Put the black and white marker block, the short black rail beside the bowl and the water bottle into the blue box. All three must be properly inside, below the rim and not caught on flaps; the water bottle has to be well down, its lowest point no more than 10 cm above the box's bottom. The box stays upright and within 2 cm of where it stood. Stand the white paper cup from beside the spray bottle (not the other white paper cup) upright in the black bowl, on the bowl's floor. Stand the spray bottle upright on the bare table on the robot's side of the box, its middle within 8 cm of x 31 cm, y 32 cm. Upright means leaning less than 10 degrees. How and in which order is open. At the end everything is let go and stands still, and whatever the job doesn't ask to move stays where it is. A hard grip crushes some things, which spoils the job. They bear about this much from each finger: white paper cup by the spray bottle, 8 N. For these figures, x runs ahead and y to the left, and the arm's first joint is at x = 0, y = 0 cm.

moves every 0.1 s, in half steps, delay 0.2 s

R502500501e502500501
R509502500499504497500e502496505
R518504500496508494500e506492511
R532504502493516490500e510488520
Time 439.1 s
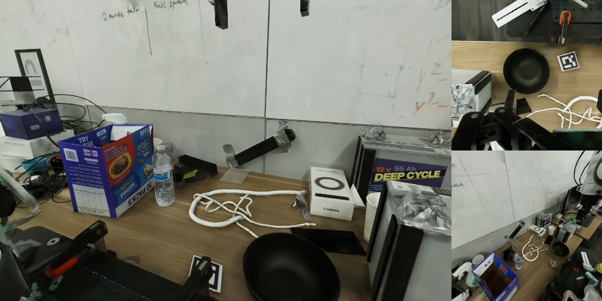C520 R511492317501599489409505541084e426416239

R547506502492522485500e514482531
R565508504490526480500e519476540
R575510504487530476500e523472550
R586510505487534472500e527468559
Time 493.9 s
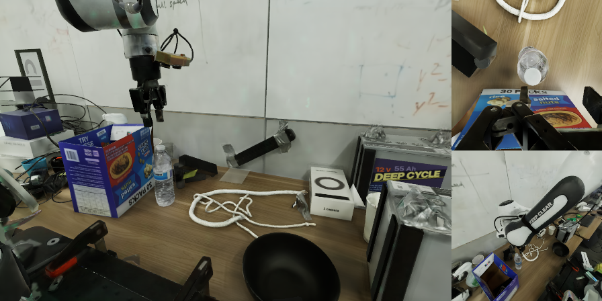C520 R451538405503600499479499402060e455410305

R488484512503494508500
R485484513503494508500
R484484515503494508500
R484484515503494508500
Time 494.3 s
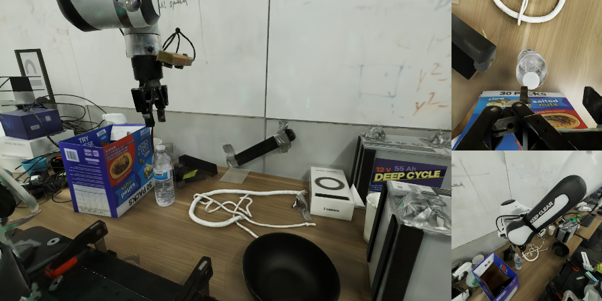C520 R452537404503600498479499402060e454409304

R487484514504494506500
R492488512503496504500
R496492509
R497496505
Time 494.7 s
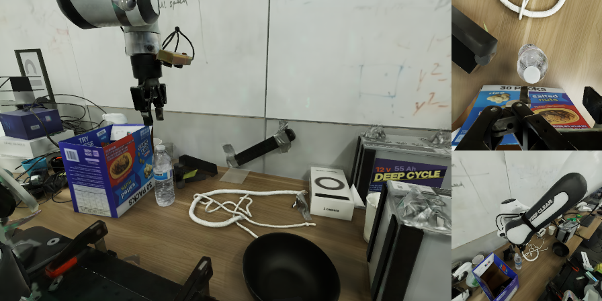C520 R450536406500600500481500402060e453409303

hold
hold
hold
hold
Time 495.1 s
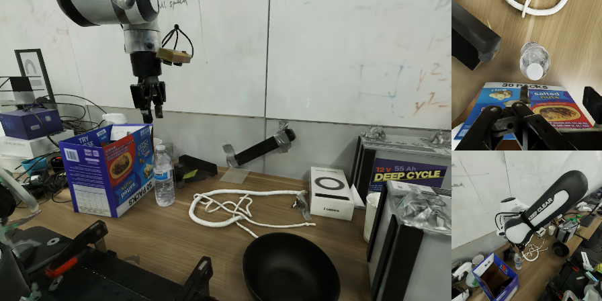C520 R450535406500600501481501402060e454409304

R501532507
R501560516
R503578521
R504590524
R502590525
R497580525
R495568524
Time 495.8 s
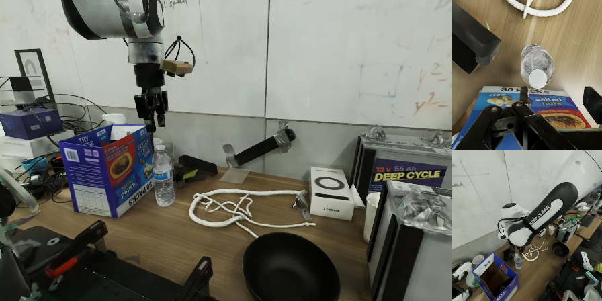C520 R451545407499600500483500401060e460412309

R494548522
R496540518
R498536514
R499536511
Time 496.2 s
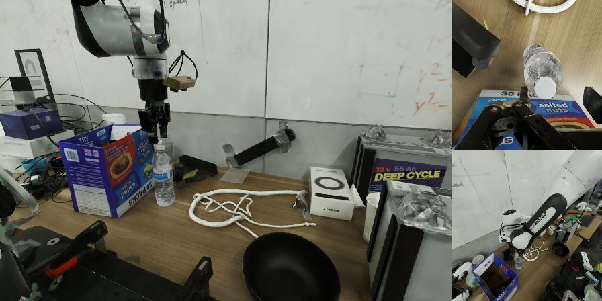C520 R450552409498600500483499402060e464416314

R500536509
R500536509
R500536509
R500536509
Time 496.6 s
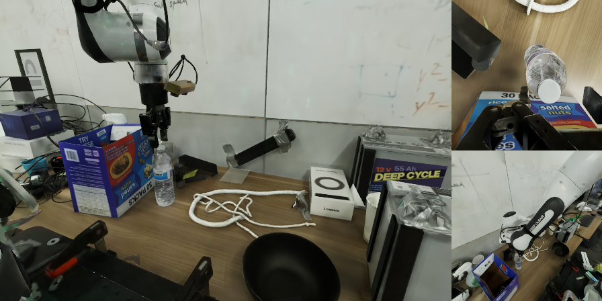C520 R450555409498600500483499402060e466418316

R498532508
R499526506
R499520506
R499518506
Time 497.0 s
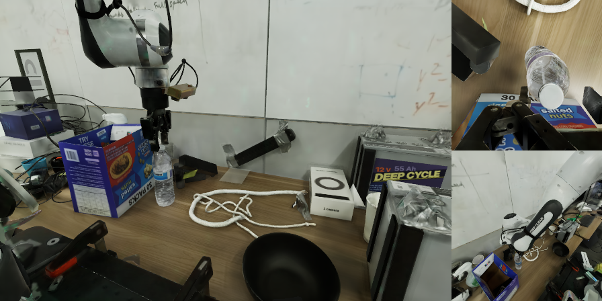C520 R450557410498600500483499402060e467419318

R499516506
R499516506
R497514505
R498510504
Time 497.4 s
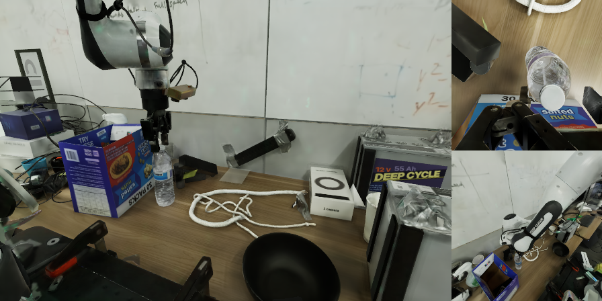C520 R451558410499600500482500402060e467419319

R501506503
hold
hold
hold
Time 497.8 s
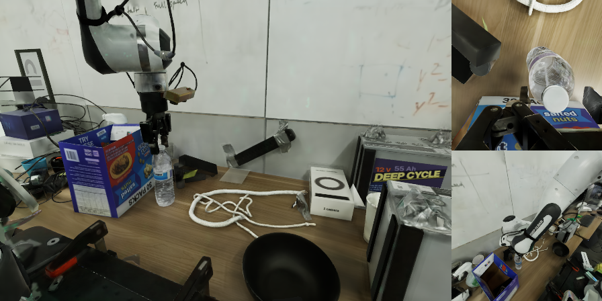C520 R450560410500600500481500402060e467420320

hold
hold
hold
R499498497500500500460
R499498497500500500460
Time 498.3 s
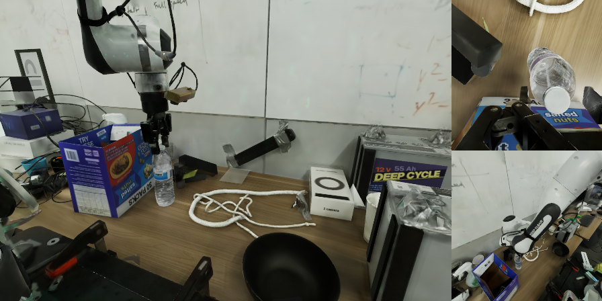C520 R450559411500600500481500402060e467420320

R499498497500500500460
R501498498500500500460
R499498497500500500460
R499498497500500500468
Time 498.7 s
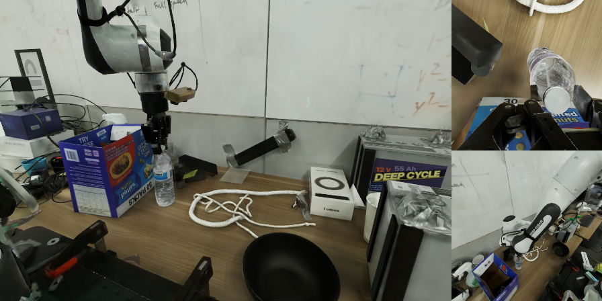C520 R450559411500600500481500402032e467420320

R499500497500500500469
R499500497500500500469
R499498497500500500469
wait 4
R488462501
R476424504
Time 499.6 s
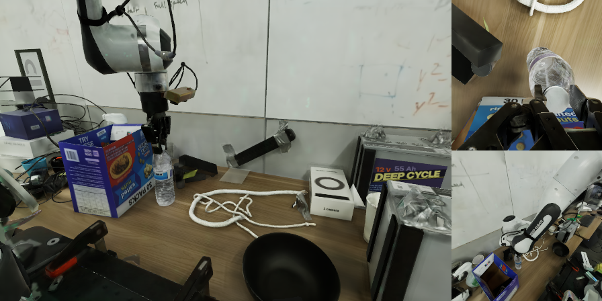C520 R450559411500600500481500402031e467420319

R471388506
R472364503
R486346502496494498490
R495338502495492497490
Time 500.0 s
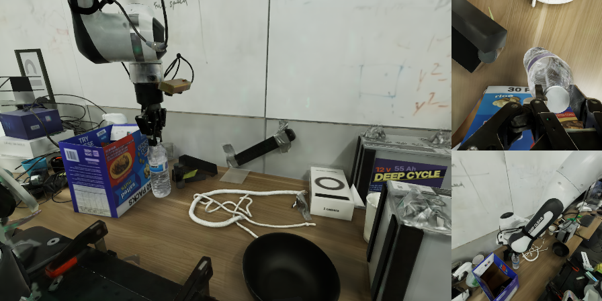C520 R445549413499600502480502402029e463416315

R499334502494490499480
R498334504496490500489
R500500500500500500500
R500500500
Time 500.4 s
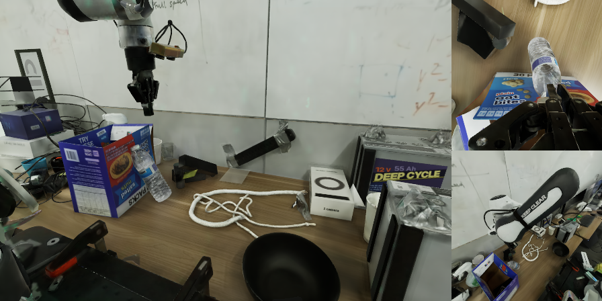C520 R444525415501600502482502402000e455410306

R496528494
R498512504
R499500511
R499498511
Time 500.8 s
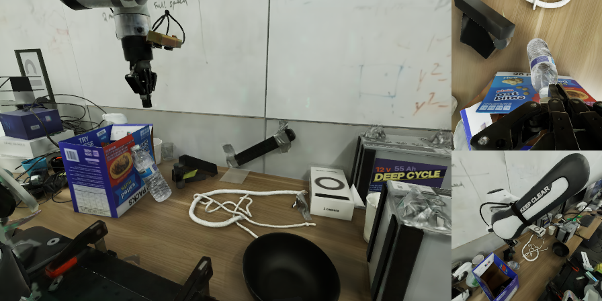C520 R444526413502600502481502402000e453409304

R499498511
R486526511502498510540
R473552511501496516540
R473552510501496516540
R466568506500496520540
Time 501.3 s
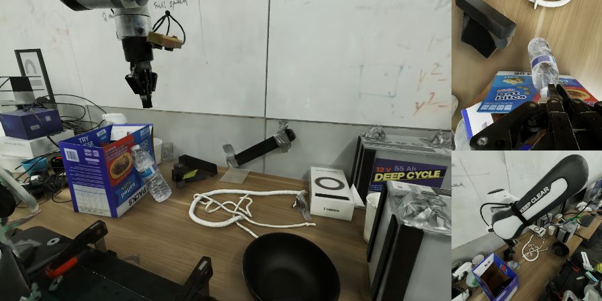C520 R443527415501600503481503402010e454410305

R462576506501494522535
R469558505500494518527
R465566504500494520519
R463572505501492521510
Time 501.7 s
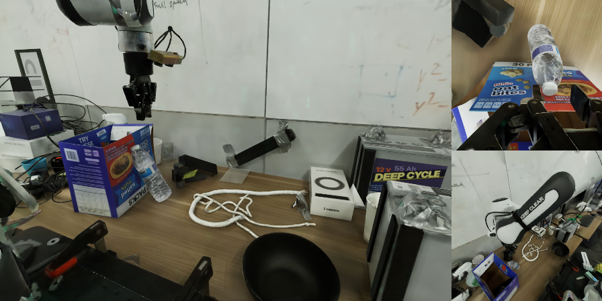C520 R439537415492600503481502402043e459413310

R471558504501492516500
R472562503501492516500
R476558504500492513500
R480550504502492510500
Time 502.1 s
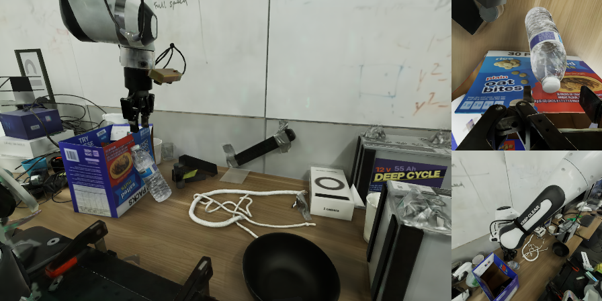C520 R434545415484599503482500402053e464416315

R485548504502492505500
R487546505501494503500
R488542503500494500500
R492532503
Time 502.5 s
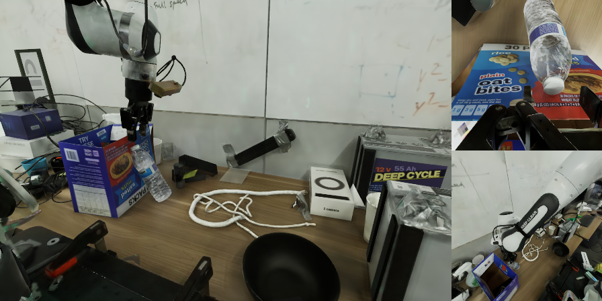C520 R431552416479598504483500401053e467420319

R493528506
R495524506
R495524506
R495526506
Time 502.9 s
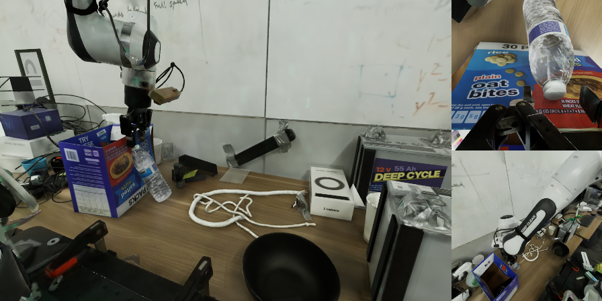C520 R430555415479598503484500401053e468422321

R494528508
R494526508
R497520507
R498514508
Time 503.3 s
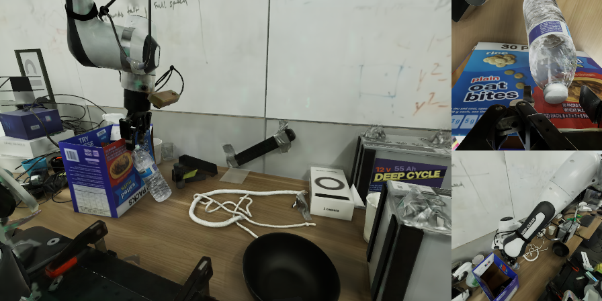C520 R429558415479598503485500401053e469423323

R500510509
R500508509
R500508509
R499508506
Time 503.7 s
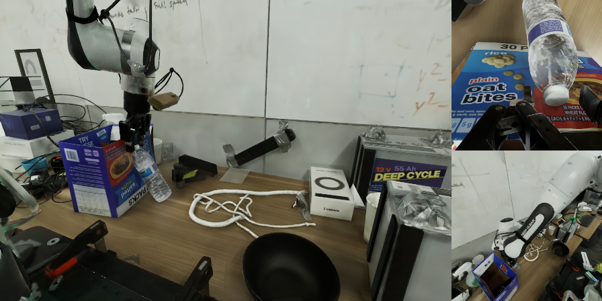C520 R429559415479598503485500401053e469423324

R500506504
hold
hold
hold
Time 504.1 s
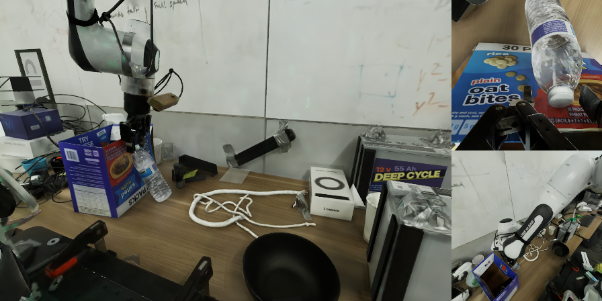C520 R429560416480598503485500401053e469424325

hold
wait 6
R498498490500500500484
R497498483500500500484
R497498483500500500460
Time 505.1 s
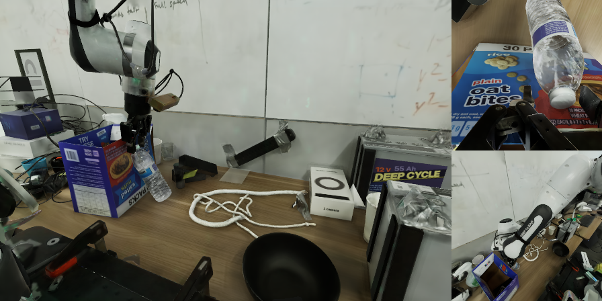C520 R429560417480598503485500401051e469424325

R499498484500500500460
R500496487500500500465
R500496487500500500469
R500496487500500500469
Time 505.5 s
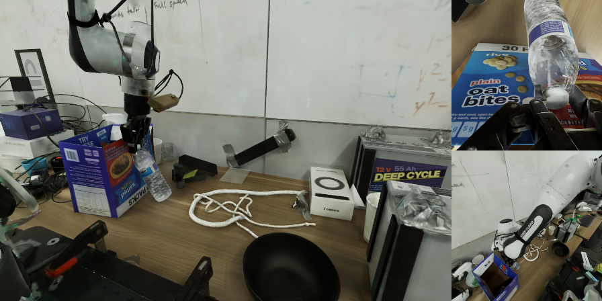C520 R429560416480598503485500401031e469424325

R500496487500500500469
R500496487
R499496488
R501496494
R501496498
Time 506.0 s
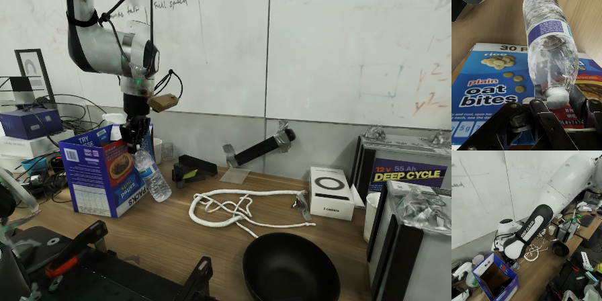C520 R428560415480598502485499401031e469424324

R522482499504502515490
R544468501506502529490
R562446500506498543490
R571430500508498548490
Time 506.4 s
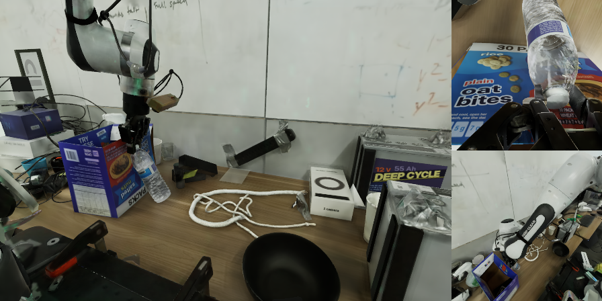C520 R430558413475597503484499401031e472423321

R563416498507496552490
R547406502508494554490
R524384509508492544490e578514433
R509364518507492532490e549502437
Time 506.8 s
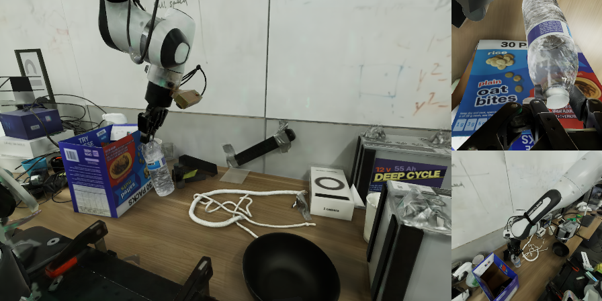C520 R443548411455589507482498402031e482422311

R497344525505492522490
R492332527506494516490
R489328528505494509490
R493328523503496504490
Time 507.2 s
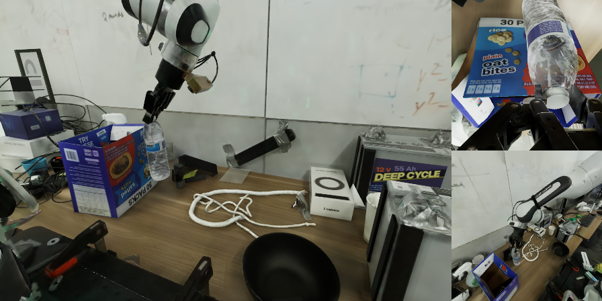C520 R444530411445583507484498401031e487420301

R486330529e473474468
R478332534e479482479
R456342546
R446354554
